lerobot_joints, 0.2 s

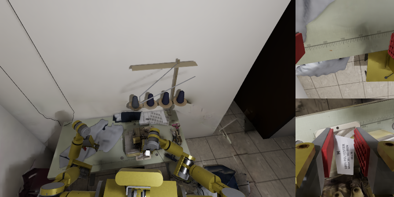R joints -48 113 -152 91 33 -116 82, 378 -2 185, 4 17 -98, 0 99 17, 23. L joints -122 -83 109 -117 -26 144 -32, 402 435 165, -2 1 -100, -3 -100 -1, 83. Camera -104 -35 1294, 70 2 -72, 3 -100 0
{"right_j1.pos": -47.6, "right_j2.pos": 113.3, "right_j3.pos": -151.9, "right_j4.pos": 91.0, "right_j5.pos": 33.5, "right_j6.pos": -115.9, "right_j7.pos": 82.4, "right_grip.pos": 28, "left_j1.pos": -121.5, "left_j2.pos": -83.0, "left_j3.pos": 108.5, "left_j4.pos": -116.7, "left_j5.pos": -25.9, "left_j6.pos": 143.6, "left_j7.pos": -31.9, "left_grip.pos": 100}

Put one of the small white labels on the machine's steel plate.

{"right_j1.pos": -50.2, "right_j2.pos": 112.9, "right_j3.pos": -155.4, "right_j4.pos": 88.0, "right_j5.pos": 31.0, "right_j6.pos": -103.9, "right_j7.pos": 86.1, "right_grip.pos": 22, "left_j1.pos": -121.5, "left_j2.pos": -83.0, "left_j3.pos": 108.5, "left_j4.pos": -116.7, "left_j5.pos": -25.9, "left_j6.pos": 143.6, "left_j7.pos": -31.9, "left_grip.pos": 100}
